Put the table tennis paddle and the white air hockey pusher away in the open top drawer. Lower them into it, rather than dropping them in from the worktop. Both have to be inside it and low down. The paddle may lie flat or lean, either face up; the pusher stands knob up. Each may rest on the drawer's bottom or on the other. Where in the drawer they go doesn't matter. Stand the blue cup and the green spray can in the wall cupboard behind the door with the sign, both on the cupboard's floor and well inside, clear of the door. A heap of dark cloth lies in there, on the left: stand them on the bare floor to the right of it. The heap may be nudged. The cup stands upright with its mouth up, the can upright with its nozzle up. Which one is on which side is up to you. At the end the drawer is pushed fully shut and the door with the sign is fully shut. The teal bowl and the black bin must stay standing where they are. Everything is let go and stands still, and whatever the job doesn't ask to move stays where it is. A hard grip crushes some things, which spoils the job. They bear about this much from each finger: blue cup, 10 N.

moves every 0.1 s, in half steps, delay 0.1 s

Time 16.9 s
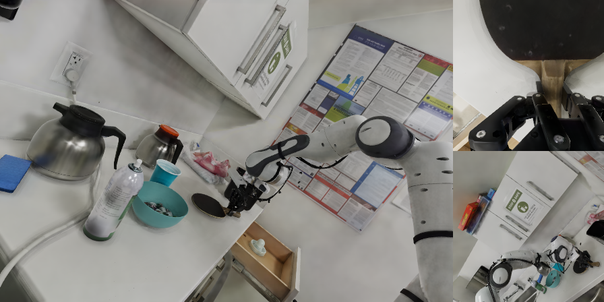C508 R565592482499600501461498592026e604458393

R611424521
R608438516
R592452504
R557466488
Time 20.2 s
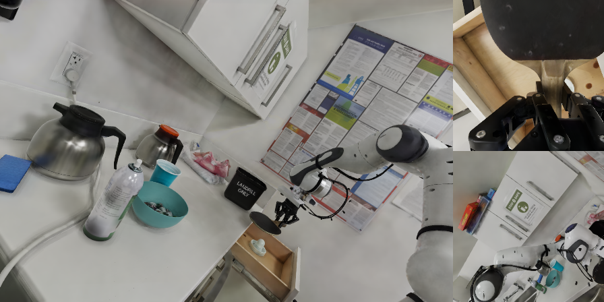C508 R634583498502600499436502576026e628454399

R599642534501462506490
R564672532501464506490
R540690532503466506490
R513684530503478508490
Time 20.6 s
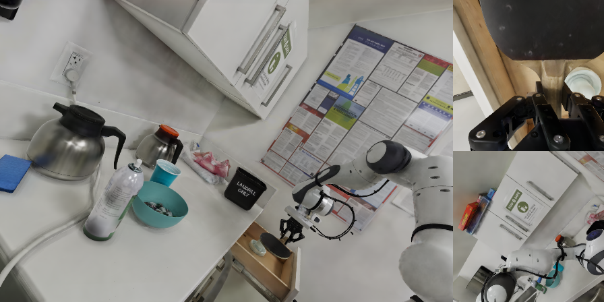C508 R650604499503600498422504563026e634466409

R499674529505488507490
R491640528505494507490
R491610528505498507490
R490580526505500507490
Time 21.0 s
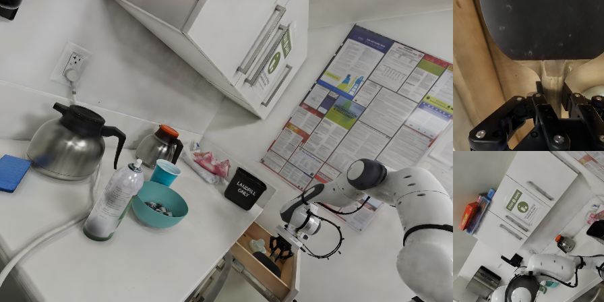C508 R651628500504600497419505558026e636481417

R492560526507502507490
R492536524508502509490
R493520519506502509490
R493508515506502509490
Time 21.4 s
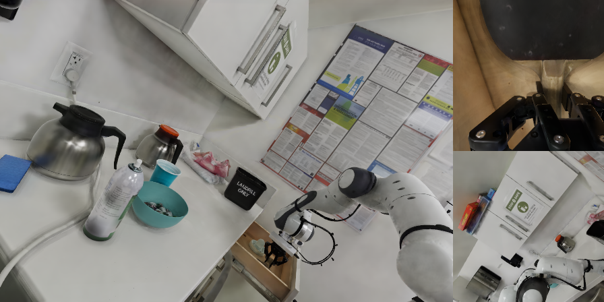C508 R650635501504600497419504558026e636489419

R493502515505502507490
R492502512505502507490
R492504510503502508490
R493504507503502506490
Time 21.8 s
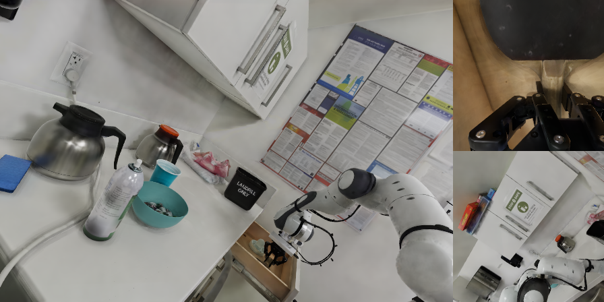C508 R650635502502600498419502558026e636489420

R499504504
hold
hold
hold
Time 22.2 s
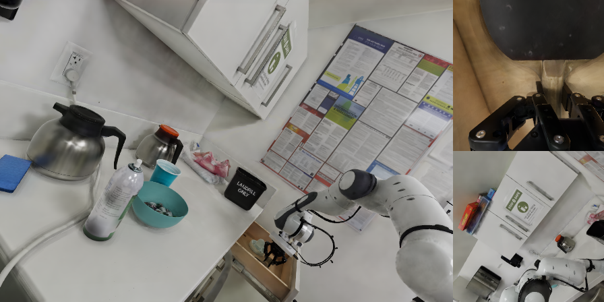C508 R650636503500600499419501559026e637490420

hold
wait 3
R500500500500500500525
R500500500500500500525
R500500500500500500525
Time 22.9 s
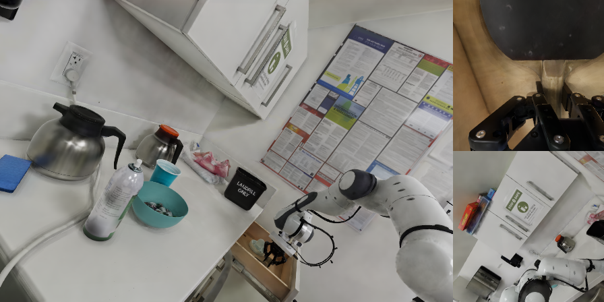C508 R649636503500600500419500559035e637490420

R500500498500500500516
R500480498500500500507
R500460498
R499412496500502500500
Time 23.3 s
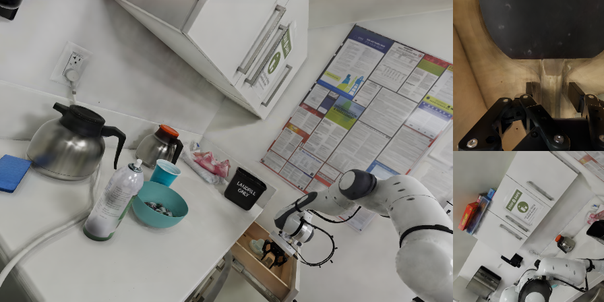C508 R649635504500600500419500559051e637488419

R501368494498506500500
R501328482494516503493
R503304469489526504493
R515318447486542511489
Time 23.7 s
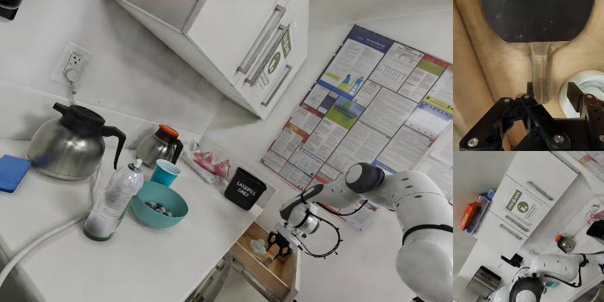C508 R650617508499600502422497562044e638478416

R528342428483554517494
R552394404482566527486
R572436388482576536491
R587468379481582540485
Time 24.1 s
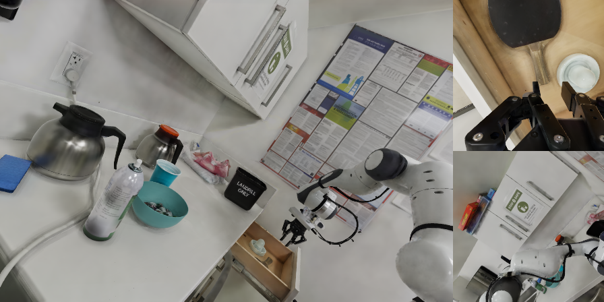C508 R656597502486599500443493582028e642465408

R588482377479584544492
R581484382482584546486
R570482388482584546492
R563484396484582545484
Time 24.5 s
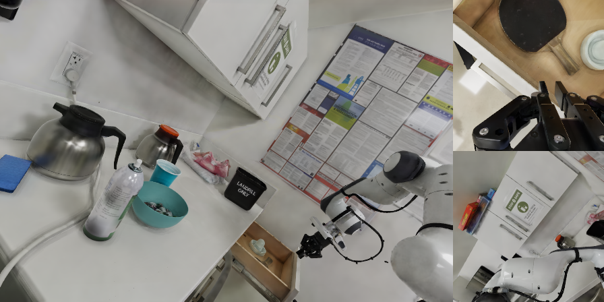C508 R673598487465594503484491598011e654460404

R556488401484582545490
R541522418487572541492
R525556433488564535500
R503590457490550526500
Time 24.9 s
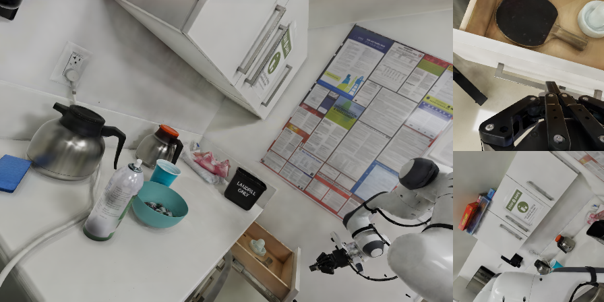C508 R684600475451586516523495597001e664460401

R488618476493536517500
R465610500495524509500
R452592514497516505500
R438554529498508502500
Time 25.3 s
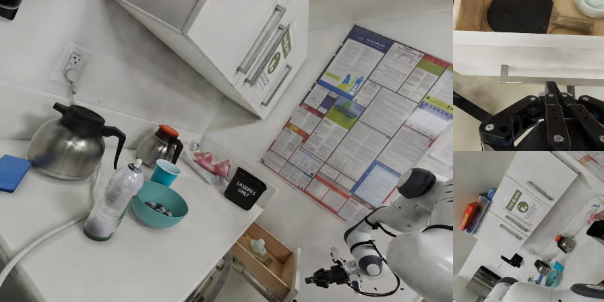C508 R680616472447582523539499592001e668466403

R433526536
R424508542501502504500
R414502543501502508500
R383502553503504516500
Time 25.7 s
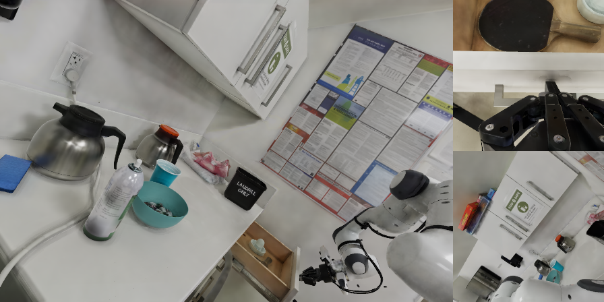C508 R671619477446581524539499592001e666470407

R355502566506504521500
R334504575508502525500
R325504579509500527500
R323504579509498527500
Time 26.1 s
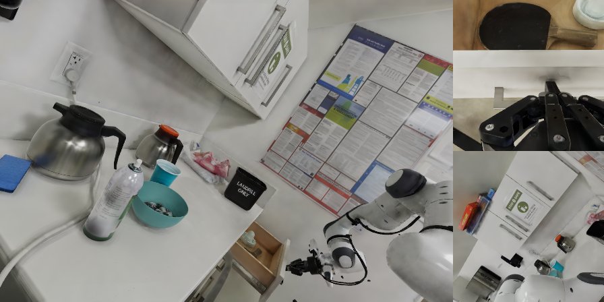C508 R651619486439574528541499591001e664473409

R327504579509498527500
R331504578511500527500
R333504578511500527500
R340504574511500527500
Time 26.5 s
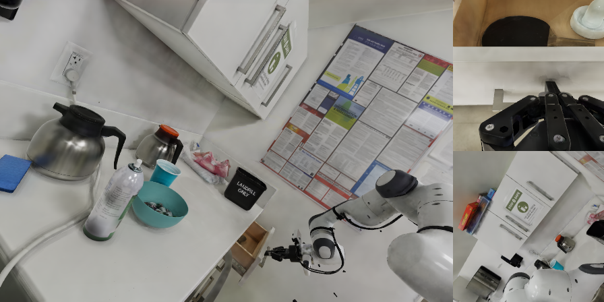C508 R627619497430564532541499591001e660479413

R344504572509500527500
R369504561508500523500
R390504554505500519500
R412504544504500513500
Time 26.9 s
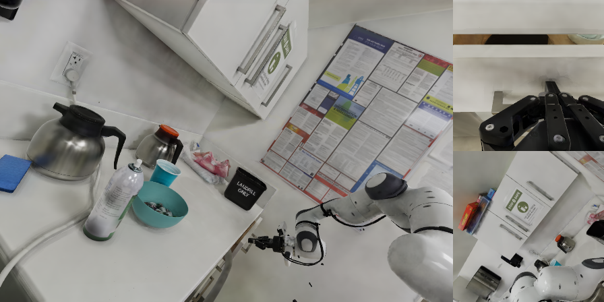C508 R607619505424555535541499591001e656486417

R427504537502500510500
R438504531501500508500
R444504528501500506500
R457504520
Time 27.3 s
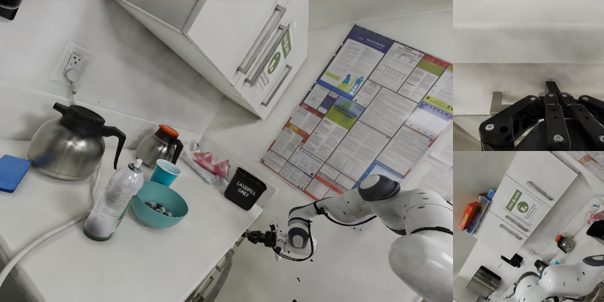C508 R599619509422551535541499591001e654490418

R470504513
R477502510
R477502508
R477502508
R477502508
R492498501
R505494495
R530486485
R556478472
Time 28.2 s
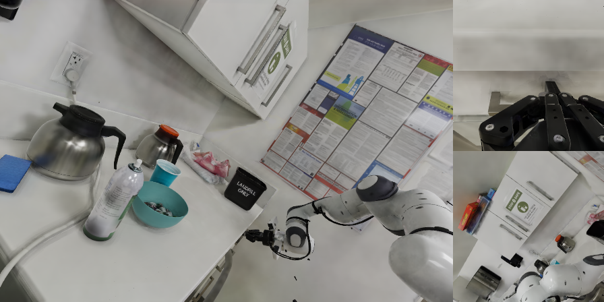C508 R599619510422551536541499591001e654491419

R563476467
R562472459
R542476458496496503500
R521480460496494503500
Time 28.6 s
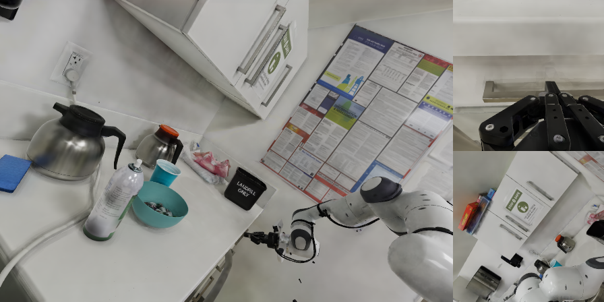C508 R607618510422550539544498590001e657490418

R508484462496492501500
R502488463496492501500
R502488465496492499500
R502488467496492499500
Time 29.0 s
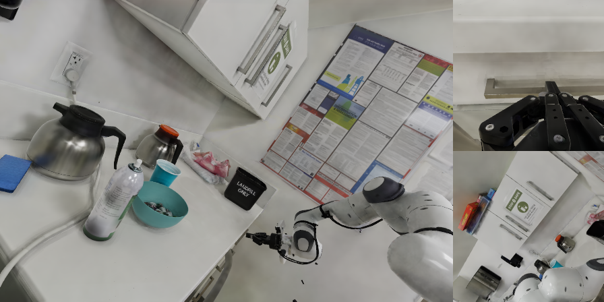C508 R607617509422549538543499590001e658488417

R505490471496494499500
R505492481
R502496487
R499498496
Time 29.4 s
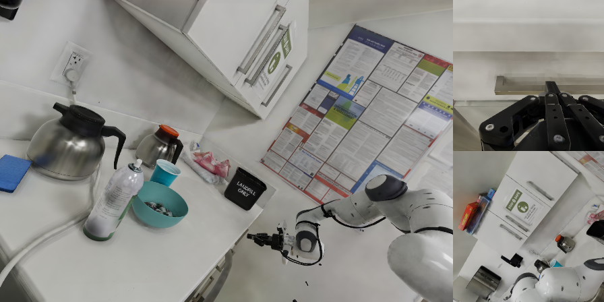C508 R608616506421550536541499591001e658486416

hold
R498504502
R499504504
R499504504
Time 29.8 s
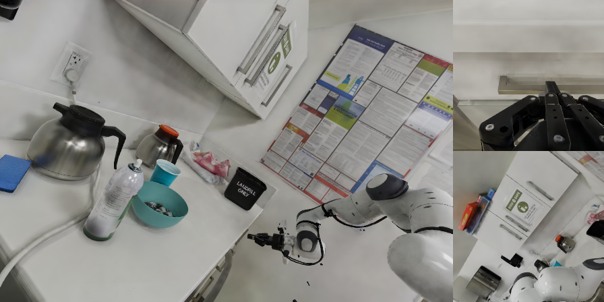C508 R608616505421550535540500591001e658485416

R501504504
R501502506
R501502506
R501502506
R501502506
R514492498
R529480489
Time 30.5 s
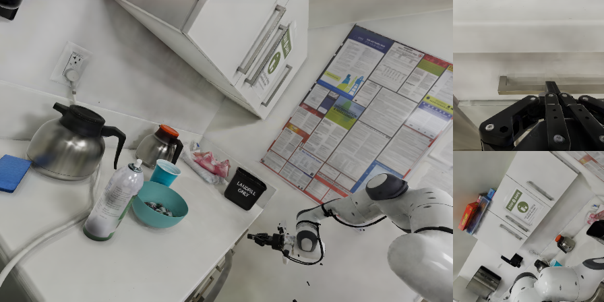C508 R608616505421550535541500591001e658484416

R527440471
R522400452501500504500
R493358434501500508500
R468330420504500510500
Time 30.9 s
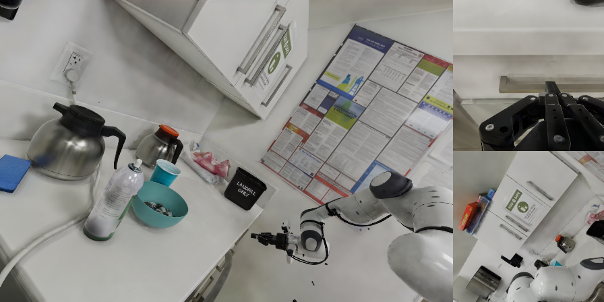C508 R611608503420549535540500592001e658477413

R439318415504502511514
R422318412504502511507
R412324412506502511509
R410332414506502509500
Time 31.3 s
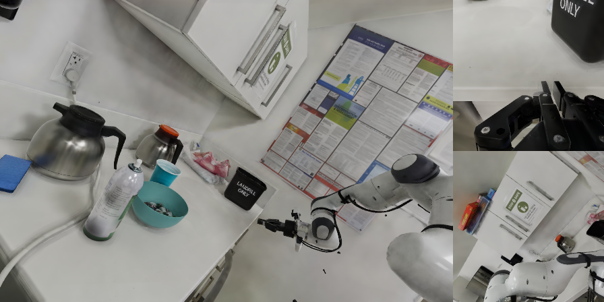C508 R600582495417543535539500592009e655459402

R410336416506504509509
R413338418504504510506
R413340420504504511509
R413342422506504509505
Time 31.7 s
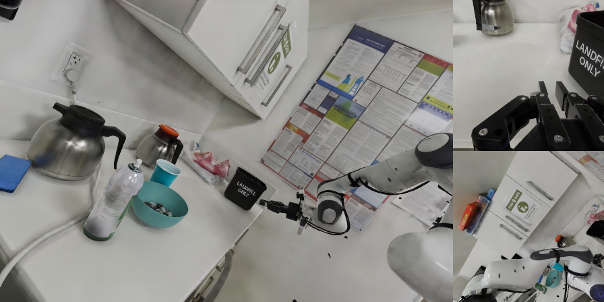C508 R585558486414536536539501592021e648444388

R414344424506504509509
R414346424506504509506
R416346423506504509509
R418348425506506509505
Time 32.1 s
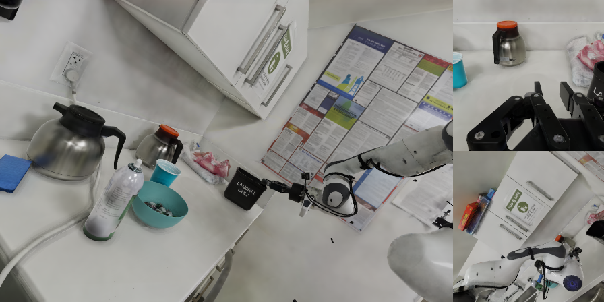C508 R570535478411528536538501592031e639434370

R418348425506506509509
R418350427506506509506
R419352429506506509507
R421356430506506509500
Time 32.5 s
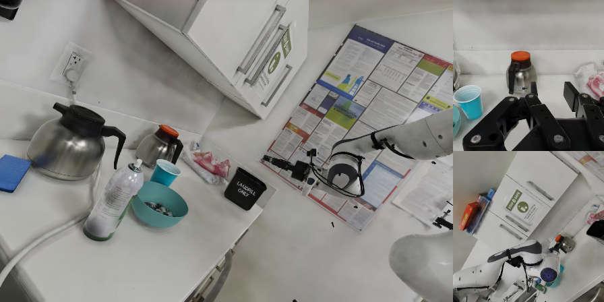C508 R554511469409521537538501593042e632429350

R420360437505506507500
R421364443505508507500
R417368453505510507500
R411366465505510507500
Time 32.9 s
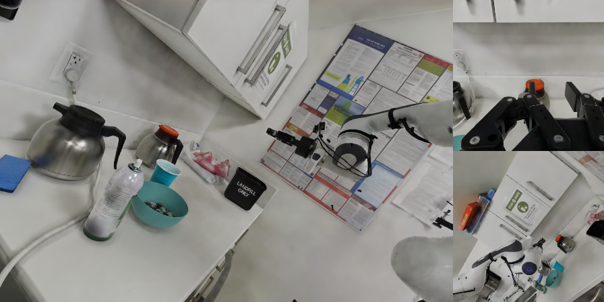C508 R540487460408514536537501593044e629429334

R402370483505510507500
R396372496503510506500
R399392515501510504500
R404408531500508502500
